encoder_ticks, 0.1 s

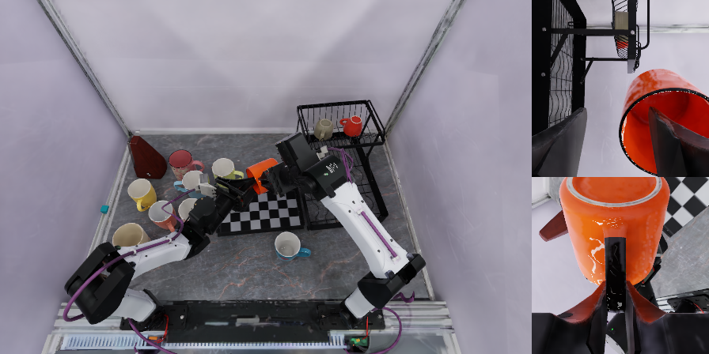R joints 36 94 111 -69 2 95, 310 -40 321, 51 34 -79, -68 -40 -62, 16. L joints -41 86 39 44 -10 -89, 348 1 228, 86 -51 -6, 4 -5 100, 58. Camera -94 -40 981, 53 0 -85, 0 -100 0
2453,3117,3313,1259,2068,3127,16,1584,3032,2496,2550,1940,1040,58

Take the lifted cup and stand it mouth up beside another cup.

2453,3117,3313,1259,2068,3127,0,1575,3053,2508,2578,1932,1034,58
